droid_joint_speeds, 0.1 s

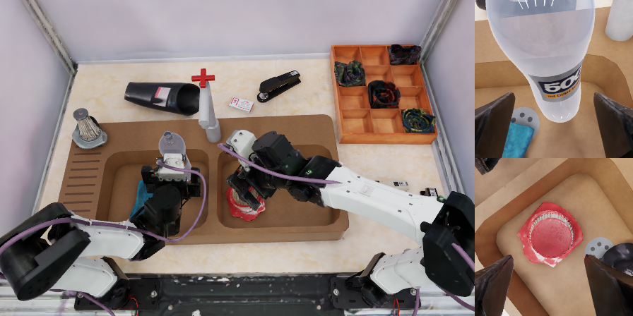R joints 50 78 54 -20 -3 -4, 230 -22 138, 41 58 -71, 82 -57 0, 76. L joints -47 79 12 54 -47 -4, 293 170 99, 99 1 -16, 0 -100 -9, 83. Camera -167 -31 964, 49 4 -87, 0 -100 -5

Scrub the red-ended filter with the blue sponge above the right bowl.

[0.00, 0.00, 0.00, 0.00, 0.00, 0.00, 0.11, -0.30, -1.10, -0.09, -1.75, 0.00, -0.46, 0.04]
